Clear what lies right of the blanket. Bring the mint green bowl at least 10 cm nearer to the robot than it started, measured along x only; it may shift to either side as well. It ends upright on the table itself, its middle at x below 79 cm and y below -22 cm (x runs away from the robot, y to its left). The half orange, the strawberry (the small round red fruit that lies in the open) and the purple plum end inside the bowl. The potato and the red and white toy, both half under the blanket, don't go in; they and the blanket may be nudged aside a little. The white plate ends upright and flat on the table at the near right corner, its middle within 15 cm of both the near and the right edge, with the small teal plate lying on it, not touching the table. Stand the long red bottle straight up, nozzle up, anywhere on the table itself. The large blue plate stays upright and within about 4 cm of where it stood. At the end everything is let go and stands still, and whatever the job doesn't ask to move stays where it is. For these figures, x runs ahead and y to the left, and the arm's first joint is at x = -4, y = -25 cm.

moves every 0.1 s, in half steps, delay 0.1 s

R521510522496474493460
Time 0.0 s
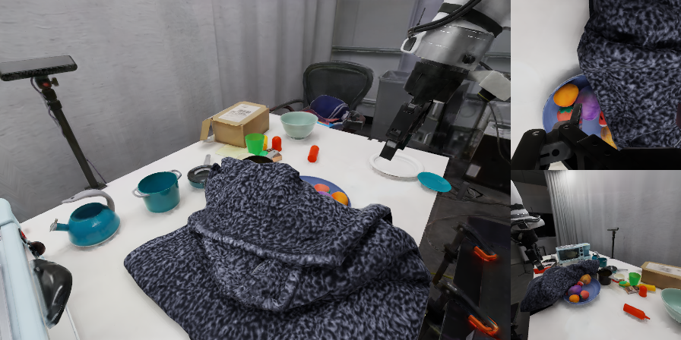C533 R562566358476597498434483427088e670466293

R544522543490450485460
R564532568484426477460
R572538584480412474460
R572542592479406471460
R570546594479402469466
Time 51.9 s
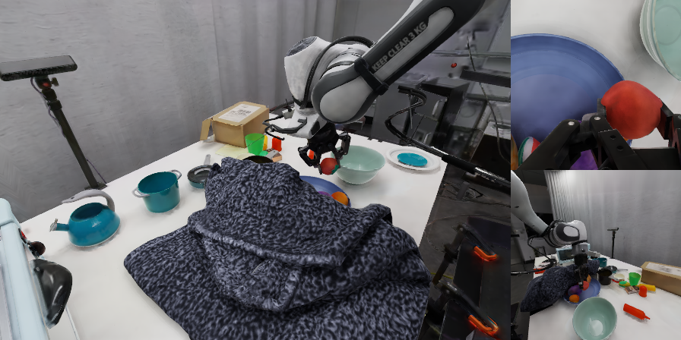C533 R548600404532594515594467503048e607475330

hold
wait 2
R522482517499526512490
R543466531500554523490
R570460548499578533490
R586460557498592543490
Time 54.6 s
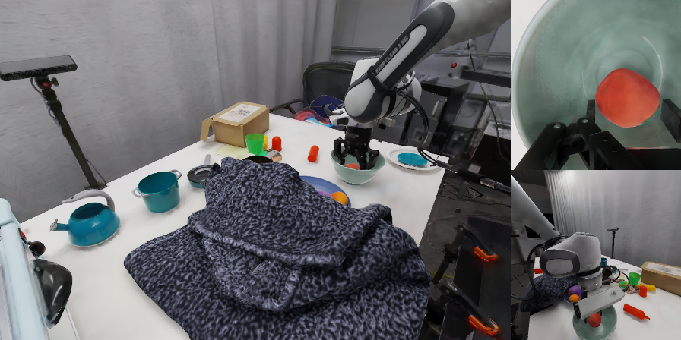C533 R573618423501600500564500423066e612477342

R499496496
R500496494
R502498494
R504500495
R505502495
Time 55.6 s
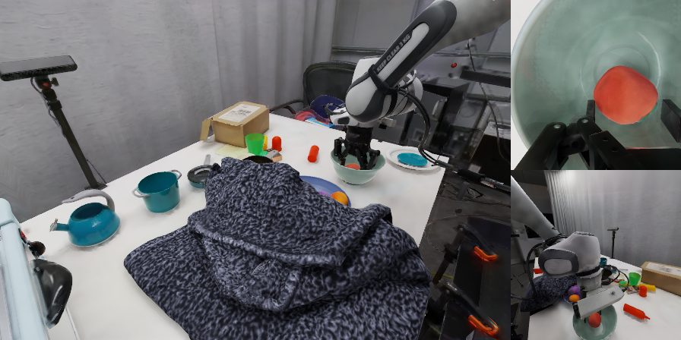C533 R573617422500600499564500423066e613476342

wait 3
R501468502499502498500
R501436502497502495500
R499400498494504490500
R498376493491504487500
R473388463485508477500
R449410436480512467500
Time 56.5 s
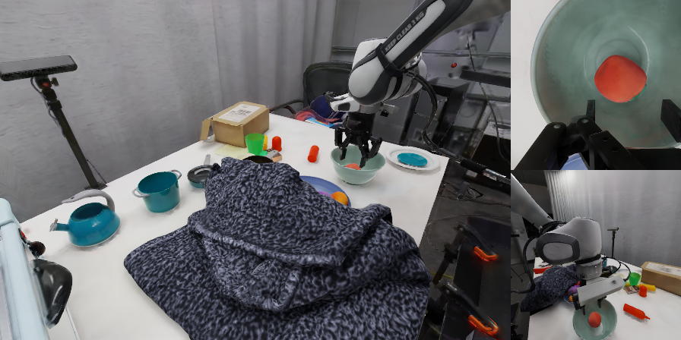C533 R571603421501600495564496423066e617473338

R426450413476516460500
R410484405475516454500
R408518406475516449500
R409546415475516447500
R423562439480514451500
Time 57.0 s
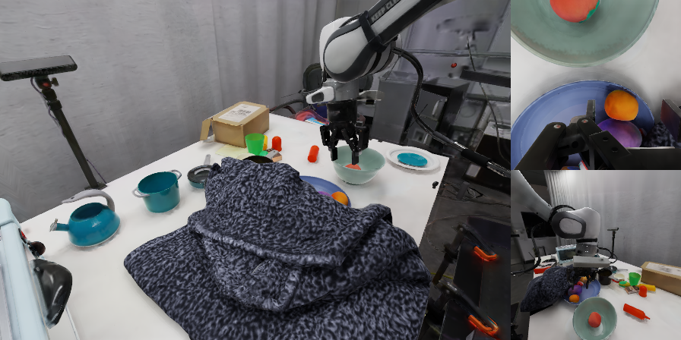C533 R556596398520595476554469422066e612475335

R433570457483514458500
R455554481488512470500
R473534501493510479500
R487514511497508487500
R492502512499506489500
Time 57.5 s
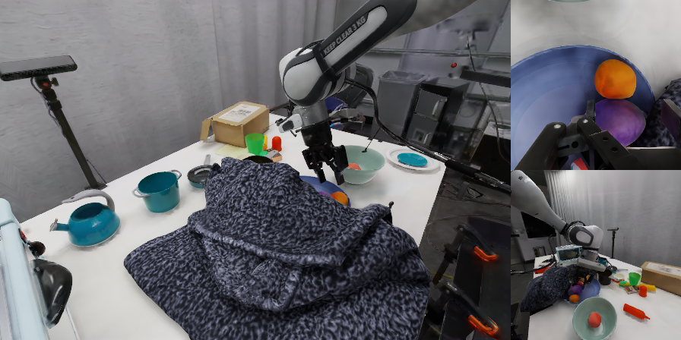C533 R548605391532589468547456423066e599484339

R495498509500506492500
R497498510500506492500
R497504510500504492500
R498506508502502494500
R498506506
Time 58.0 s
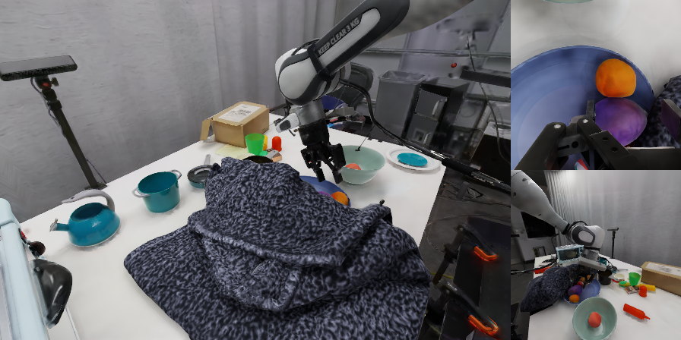C533 R547604392535588467543454422066e597486339

R499504504
hold
R502496501
R502496499
R504496499
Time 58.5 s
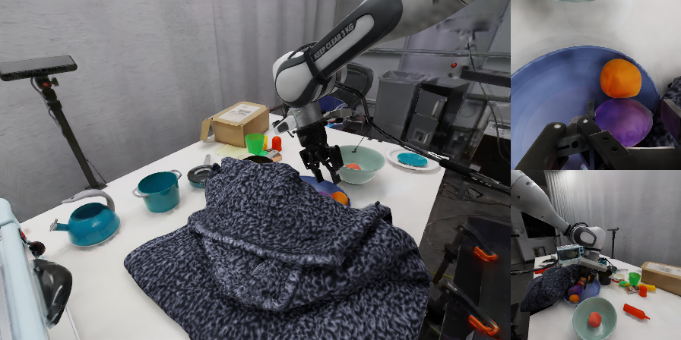C533 R547605393535588467542454422066e596487340

R504496499
R504496499
R505496497
R503496497
R503496497
R511520489498492501500
R520544479495484503500
R526558474493482504500
R523566475495482505500
R519562483498486506500
R514560485500490506500
R513556489501492504500
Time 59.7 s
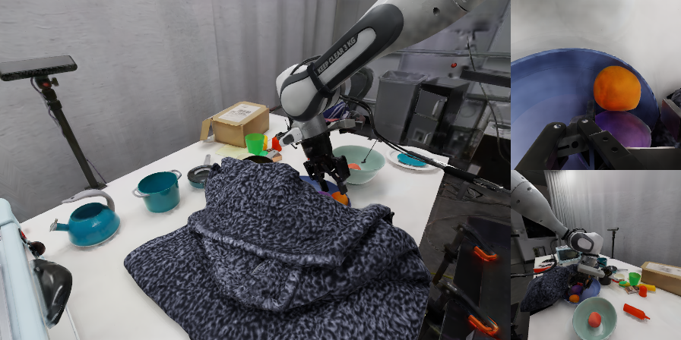C533 R551612389538586467547451427066e596487340

R513554489501494504500
R508544494501494504500
R503532497501496504500
R498524499501496504500
R495518503501496504500
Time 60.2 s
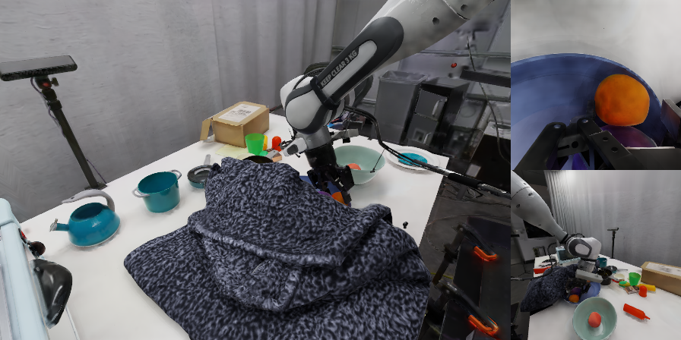C533 R554618387538586467548451427066e595488340

R495518503501496504460
R495518503501496504460
R496516501501496504460
R498514499501498504460
R500508500499500502460
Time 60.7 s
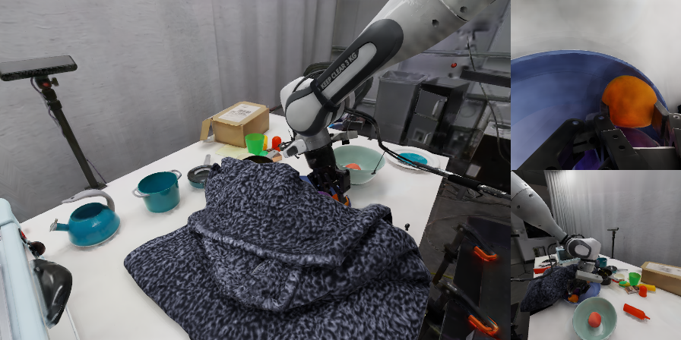C533 R553619387537587468550452428042e595488340

R502506501499500502460
R505478504500500500460
R506450508
R517418521
R528388535
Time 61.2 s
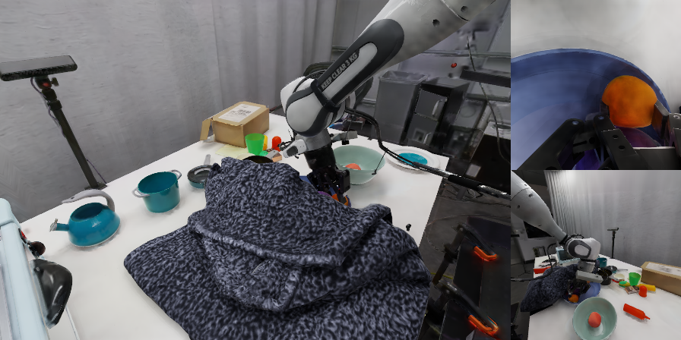C533 R553618388537588469551453428043e596487340

R534378541
R534380541
R526410528
R515440512
R510464503
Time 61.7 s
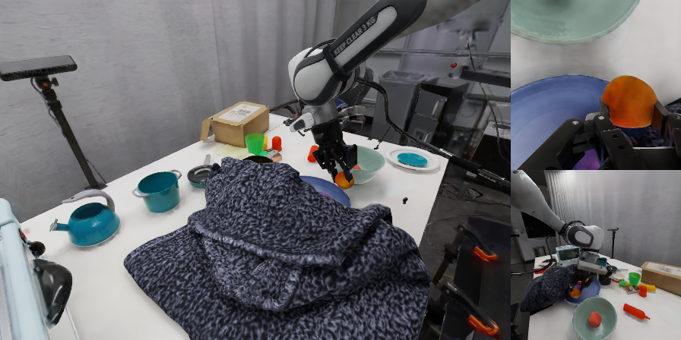C533 R557604394535588469551454427043e602482339

R506476500
R506478500
R504478499
R502478501
R499482504
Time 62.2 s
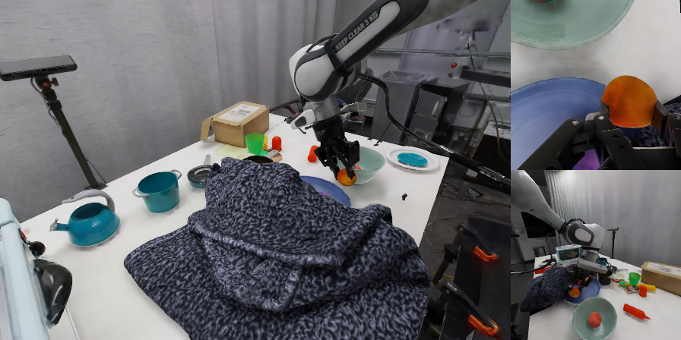C533 R558602394536588468551453428043e603481339

R499488504
R499494502
hold
hold
hold
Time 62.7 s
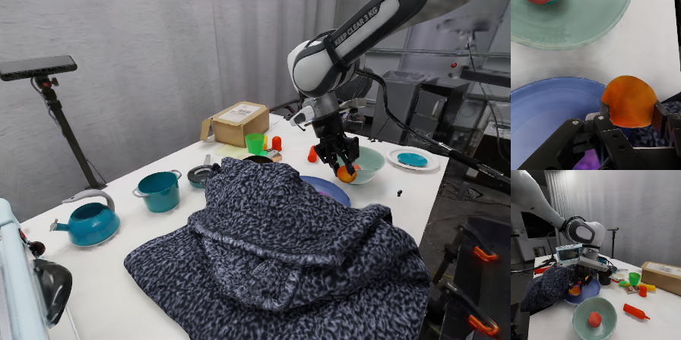C533 R558600395537587468551452428043e603481339

hold
R507486519510528503490
R512468539520554503490
R517462559529576506490
R514462568535588510490
R514476570536594512490
R516492569536598514490
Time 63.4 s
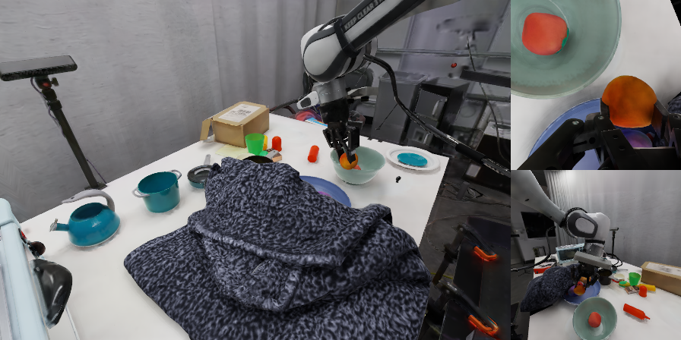C533 R562593407526592472517467407042e608478339

R518504571536600514490
R519510574536600514490
R519510576536598514490
R519508576536598514490
R516512571536598514490
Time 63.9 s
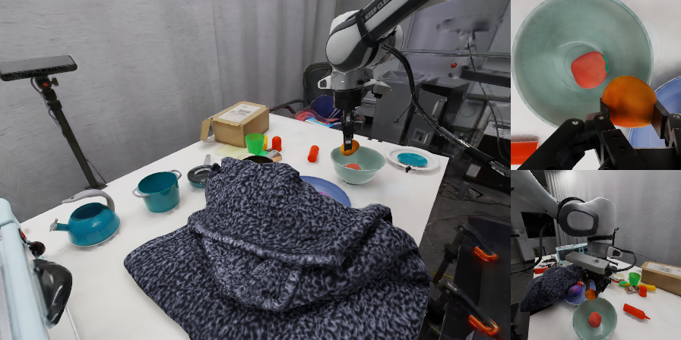C533 R566593422510598484467488406042e612475338

R514518564536596512490
R507546541524568511490
R500574523514542510490
R495584509506522508490
R494588507505514505490
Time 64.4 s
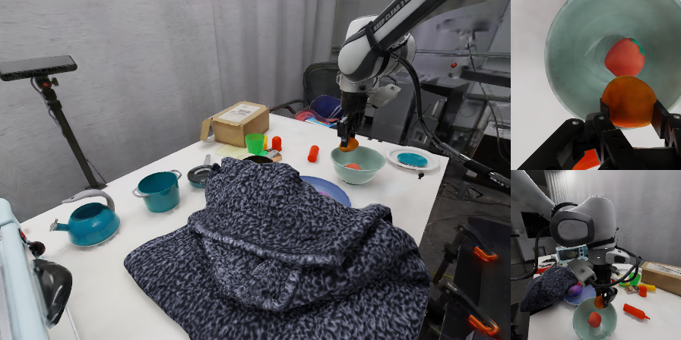C533 R570599432502600498430500429042e612475339

R492580508505508504490
R490570508503506505490
R492548506503506505490
R493530509502504507490
R495516509502504507514
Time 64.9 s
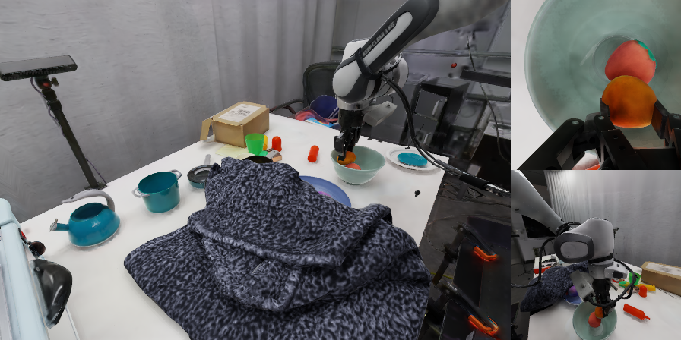C533 R570609432503600499428502430042e608479341

R493512509502504507509
R493512509502504507518
R492512506502504507511
R495512505502502507507
R499510502
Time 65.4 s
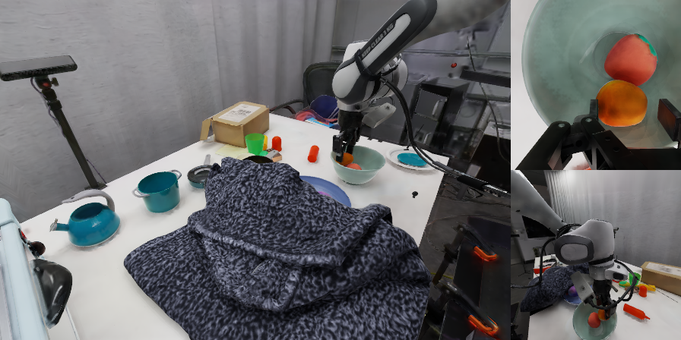C533 R569610433501600499427501431060e608479342

R500508500
R501504498
hold
hold
hold
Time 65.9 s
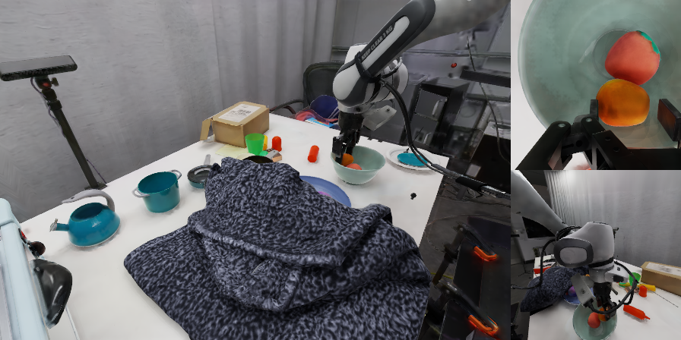C533 R569611433500600500427500431060e608480342

hold
R501462498496504501500
R501428498493510502500
R488406470481526507526
R475392441472540513526
R455416400462556518523
R441444370455566521512
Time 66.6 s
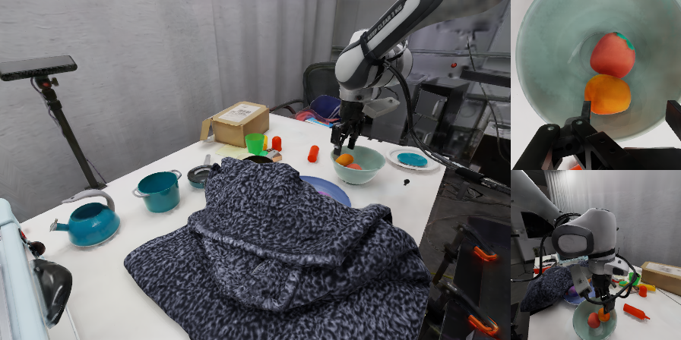C533 R566601430494600493420491440078e612476340

R434474349449572521500
R431492336446574522500
R434512334444574522500
R435522337444574522500
R448530359451566520500
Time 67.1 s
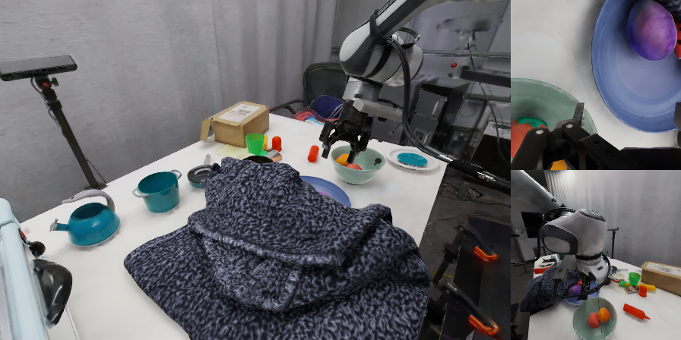C533 R551600402466589470408462492085e617472336

R458534383458560516500
R477520425473540507500
R489504458483524502500
R495490482492514500500
R494482492494510498500
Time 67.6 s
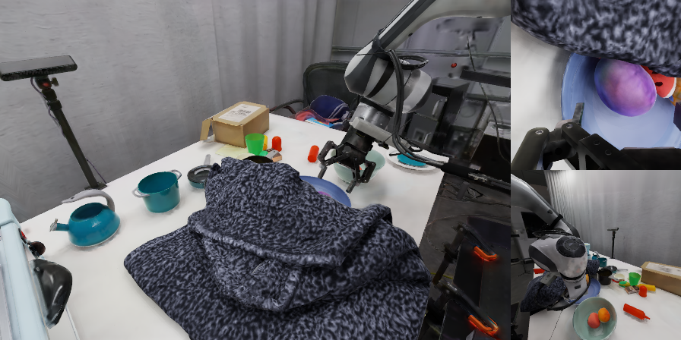C533 R547607388453581465412456518085e617472335

R495482495496508499500
R496484493496506499500
R498486493
R500492494
R500496494
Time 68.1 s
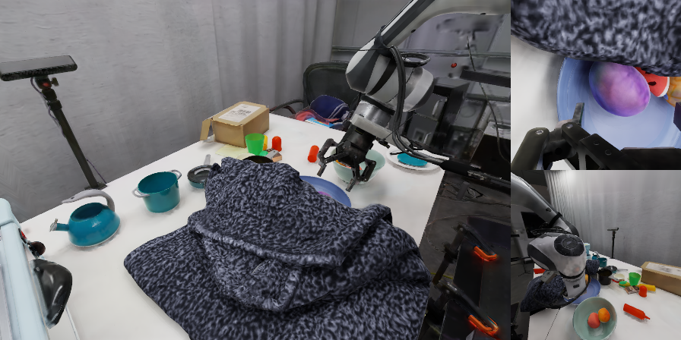C533 R546604388451580465413457523085e618471334

R501500496
R501502496
hold
hold
R501502502
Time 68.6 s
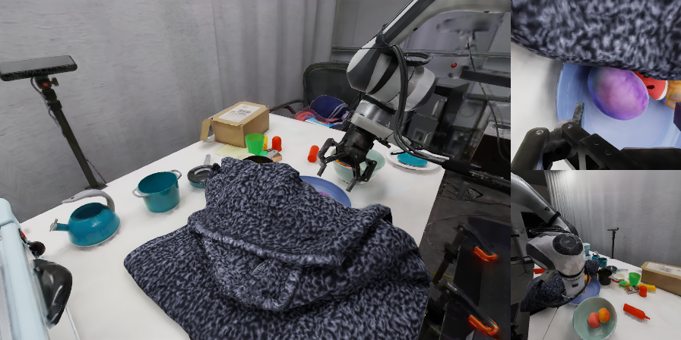C533 R546604387451580465413457523085e618470334

R503502503
R503502503
R503502503
R503502503
R501502502
R490524497503496497500
R480546490504492495500
R473558486504492493500
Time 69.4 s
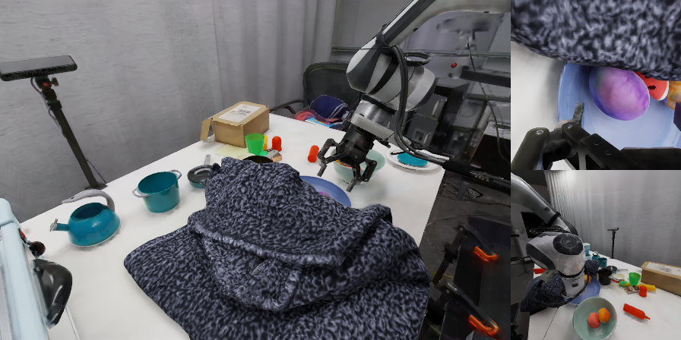C533 R546605387452580465412457522085e618471334

R469564485504492495500
R465560490505494497500
R464554496
R461548498
R461546498
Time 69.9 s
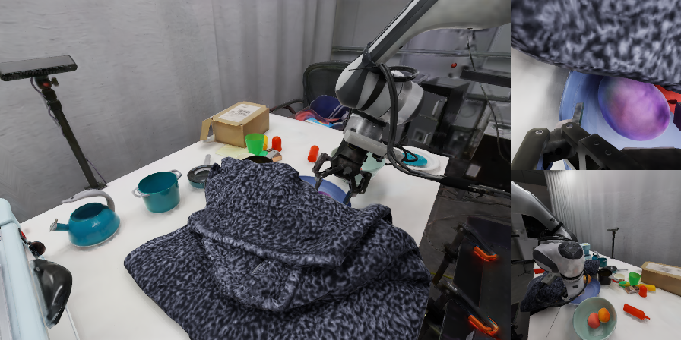C533 R543613383458583464409462518085e612474335

R466536501500500506500
R474526505500500506500
R477518508500500506500
R481512509502500507500
R481510509502500507460
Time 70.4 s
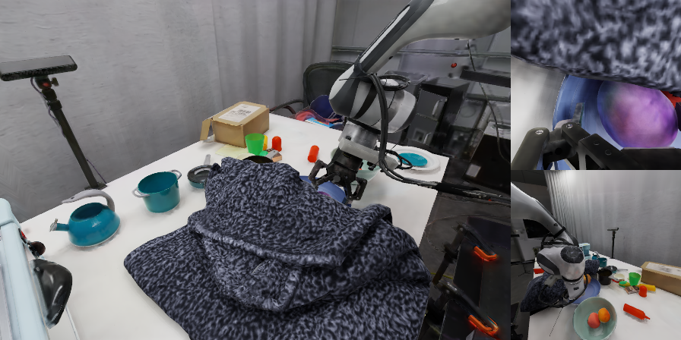C533 R541617382458583464409462518085e609476336

R481510507502500507460
R486510506501500504460
R490510506499500502460
R495510503499500502460
R498508501500500500460
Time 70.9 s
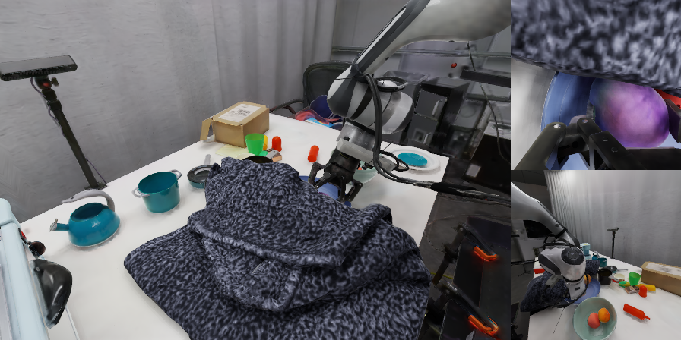C533 R539618382456582465410459518066e608477336

R515488514500500500460
R530472525
R538440535
R546410537
R543390531
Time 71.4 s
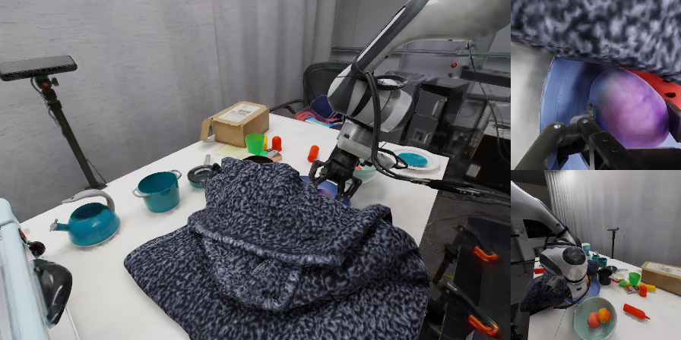C533 R540616387455583467411459518066e609476337

R535376518494500500490
R527400501494500500490
R522430489492500498490
R520458481493500496490
R521476477491500495490
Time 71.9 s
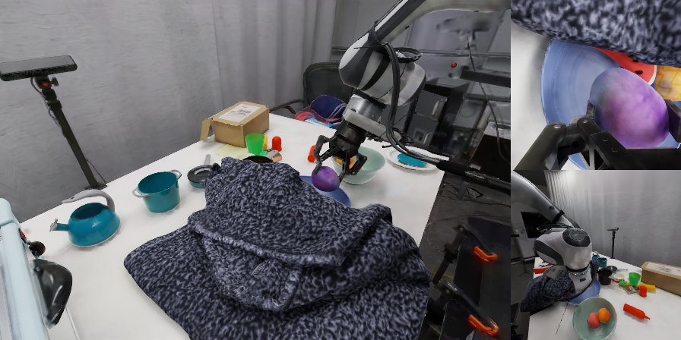C533 R543602393453582468411457517065e617472335

R521480477493500496490
R521480477493500496490
R520480481495500496490
R514482485
R509486490
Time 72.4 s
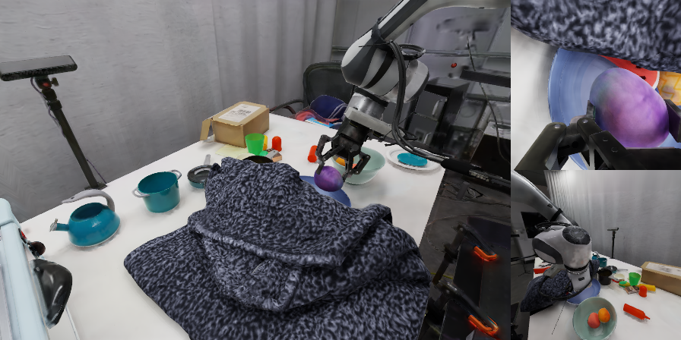C533 R545601391455582465411459518065e618471334

R504492495
hold
R496504499
R496506501
R495506503
